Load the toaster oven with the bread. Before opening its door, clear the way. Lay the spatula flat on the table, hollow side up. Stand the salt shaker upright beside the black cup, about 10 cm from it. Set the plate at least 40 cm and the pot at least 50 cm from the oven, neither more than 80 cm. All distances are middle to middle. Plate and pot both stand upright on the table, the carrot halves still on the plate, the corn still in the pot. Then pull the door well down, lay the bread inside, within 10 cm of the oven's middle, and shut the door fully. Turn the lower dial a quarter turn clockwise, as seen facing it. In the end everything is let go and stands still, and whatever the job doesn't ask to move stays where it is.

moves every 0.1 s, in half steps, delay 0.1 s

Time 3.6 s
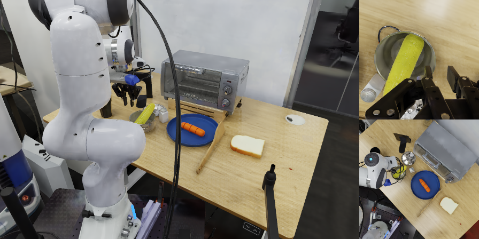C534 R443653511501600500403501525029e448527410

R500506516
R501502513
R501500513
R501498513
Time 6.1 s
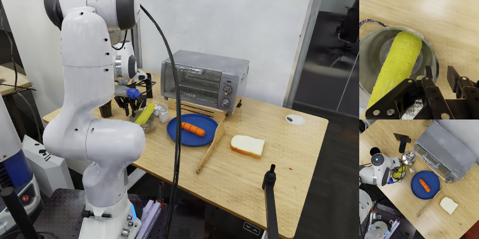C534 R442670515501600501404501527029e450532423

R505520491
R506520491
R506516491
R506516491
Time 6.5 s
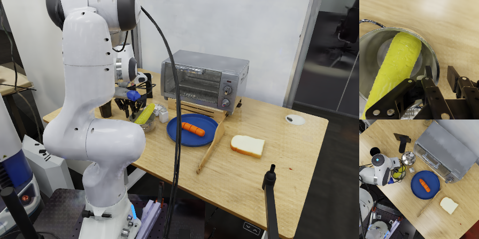C534 R442673515501600501404500527029e450533425

R506510491
R506506491
R506502491
R506502491
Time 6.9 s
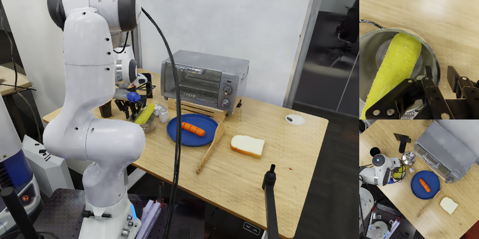C534 R442674515501600501404500527029e450534426

R506502491
R506500491
R504500493
R501498496
R499496498
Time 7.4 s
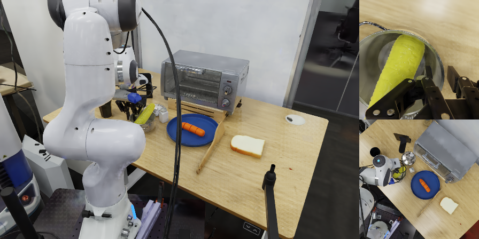C534 R443675514501600501404501528029e450534426

R499494498
R499494498
R501494498
R501496498
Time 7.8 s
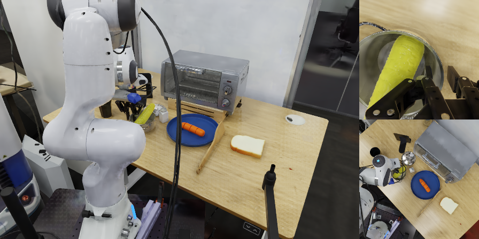C534 R443675514501600501404501527029e450534425

hold
hold
hold
hold
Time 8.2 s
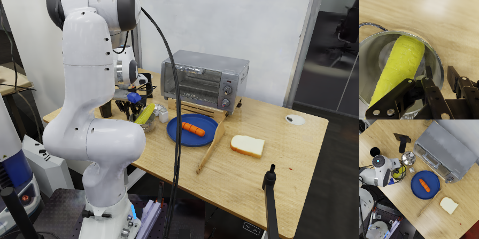C534 R443674514501600501404501527029e450533425

hold
R500500500500500500472
R500500500500500500472
R500500500500500500475
R500500500500500500486
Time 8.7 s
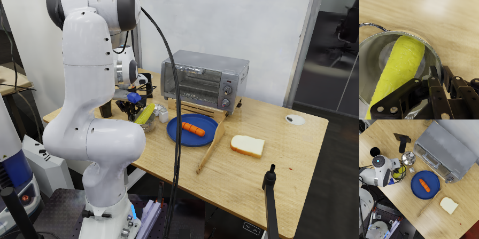C534 R443674514501600501404501527010e450533425

R500500500500500500495
R500500500500500500495
R500500500500500500495
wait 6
R500494500
R500488500
R500466500
R500442500
R495408497
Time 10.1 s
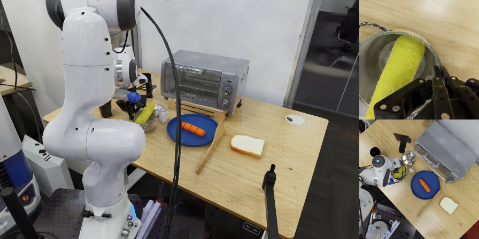C534 R443673514501600502404501527005e450533423

R491382495
R467386491
R447398488
R422440481
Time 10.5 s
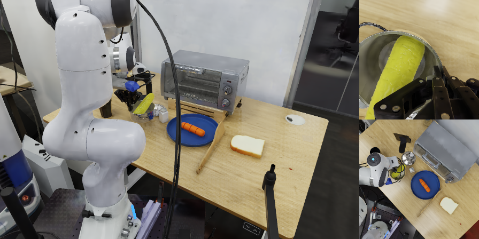C534 R442659514502600502404502528005e449529415

R406478479
R414502479
R415520477
R416526480
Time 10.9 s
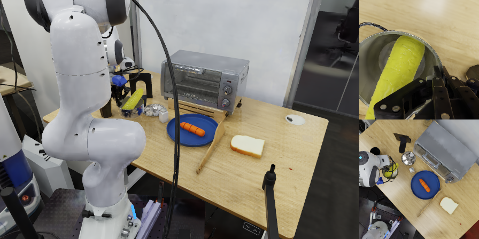C534 R430654511502600502404502527005e446527410

R415530485
R410536488
R407538492
R411540493
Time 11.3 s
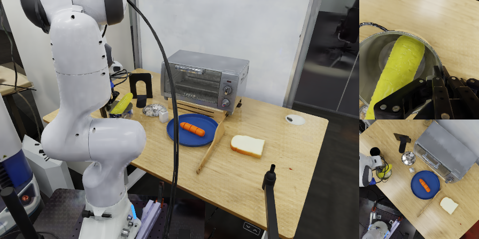C534 R416658506502600501404501527005e443527412

R410542495
R414542496
R419540499
R443530505
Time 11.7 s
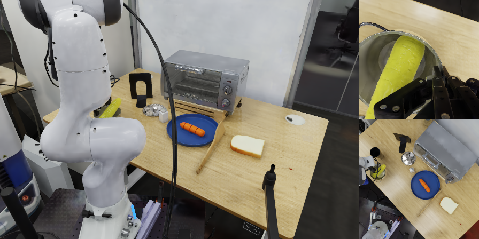C534 R405662503502600501404501527005e441529414

R452532510
R461532514
R461534514
R461532512
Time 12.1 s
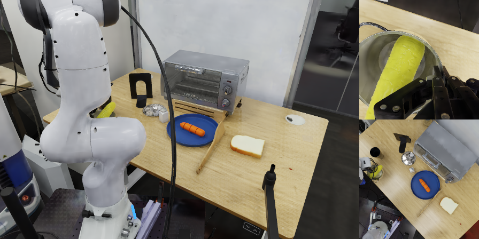C534 R399666502502600501404502527005e439530417

R467526514
R475524516
R481522518
R483524518
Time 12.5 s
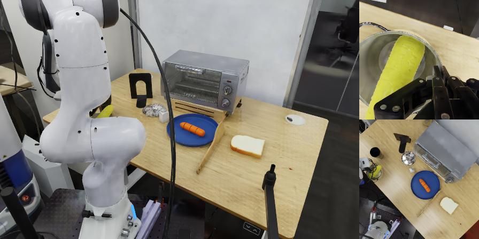C534 R397670501502600501404502527005e438531420

R483524516
R483522516
R485520517
R485518517
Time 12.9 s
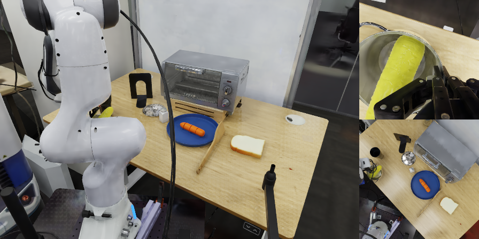C534 R396672501502600501404502527005e438532421

R487514517
R487510517
R487508517
R487506517
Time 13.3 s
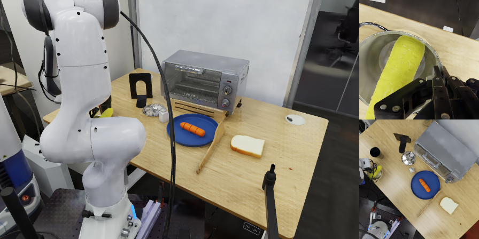C534 R396673501502600501404501527005e438533422

R488506515
R491506510
R495504505
hold
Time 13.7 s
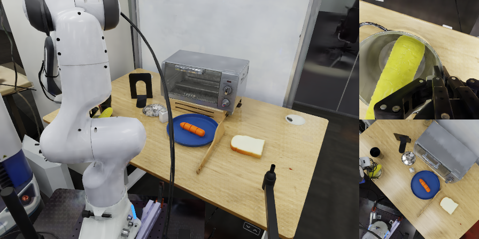C534 R395674504501600501404501528005e437534424

hold
hold
hold
hold
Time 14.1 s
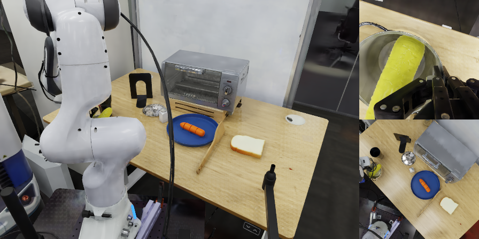C534 R394674504501600501404501527005e437534425

hold
hold
R503500497
R503500497
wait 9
R503500497500500500523
R503500497500500500523
R502500499500500500521
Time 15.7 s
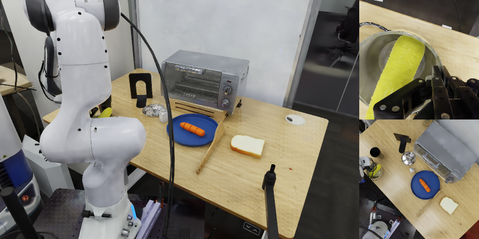C534 R394674503501600501404501528012e437534425

R499496502500500500512
R497494505
R497494505
R497496505
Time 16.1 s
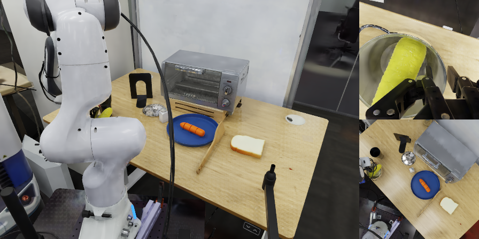C534 R395674503501600501404501528028e437534425

R497496503
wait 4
R499496502
R500492500
R500474500
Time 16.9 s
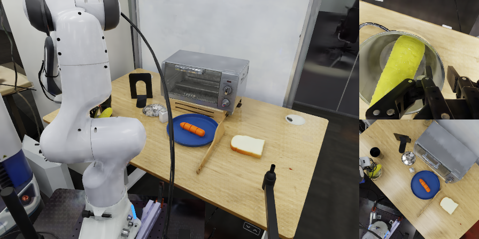C534 R394674504501600501404501528028e438533424

R501458498
R505432497
R509410496500502500500
R533400501499508502500
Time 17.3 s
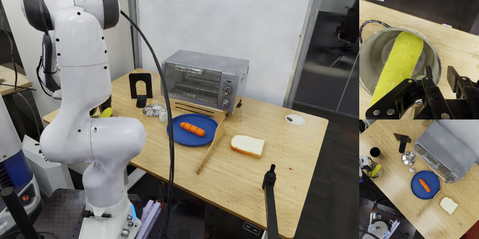C534 R394668504502600501404501528028e438532421

R553398504499514502500
R577424508498518501500
R591450510498518501500
R592472510498518501500
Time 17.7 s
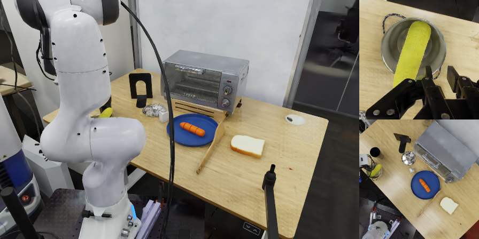C534 R402654506502600502407501536028e441528412

R595490509497518503500
R595500509497518503500
R595504509497518503500
R570504502498512501500
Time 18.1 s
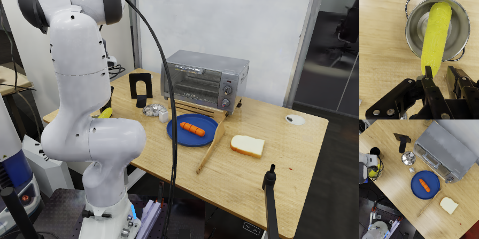C534 R418651510503600501412502547028e444527410

R570504502499512502500
R571502505499514504500
R585502508499516504500
R571502507499514504500
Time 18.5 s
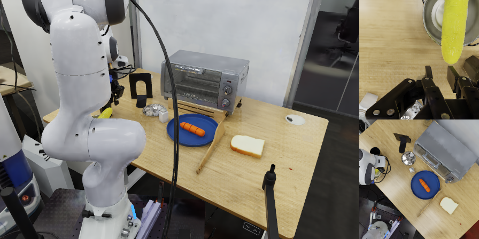C534 R429651512503600501416502554028e446527410

R573502507499514502500
R574504511499514502500
R583504516499516502500
R567504514499512504500
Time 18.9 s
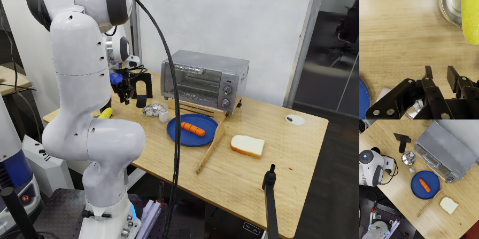C534 R441651513503600501421502561028e448527410

R570504519499514504500
R573508522499514504500
R583510524499516504500
R567512522499512504500
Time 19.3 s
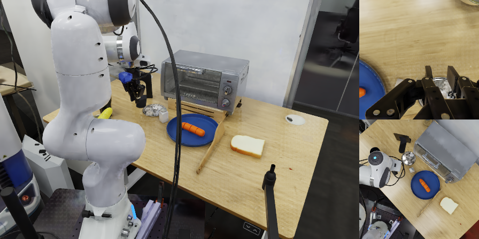C534 R451651515503600501425501566028e450527411

R570514523497514503500
R574516526497514503500
R580514528497516503500
R568514524497514503500
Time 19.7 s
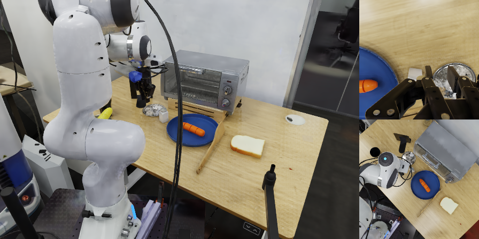C534 R464651518503600501432501573028e452528413

R560514522497512503500
R550514522499510504500
R544514520499508504500
R539514517499506504500
